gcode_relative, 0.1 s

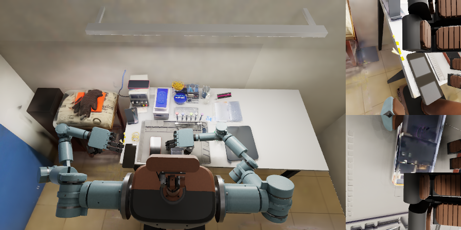R 375 -23 27, 8 -2 -100, -36 -93 -1, 91, tips -75 -58 118, -98 -160 117, -77 -176 113, -14 -82 62, 5 -92 53. L 324 378 130, 27 5 -96, 17 -99 0, 88, tips -76 64 114, -93 162 114, -70 177 111, -12 82 61, 8 92 53. Camera -177 -11 1271, 54 2 -84, 3 -100 -1

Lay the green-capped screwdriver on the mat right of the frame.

T1 G91 G1 X-0.2 Y0.5 Z4.8 A0.0 B0.0 C0.0 S93.8
T2 G91 G1 X0.0 Y0.0 Z0.0 A0.0 B0.0 C0.0 S90.7
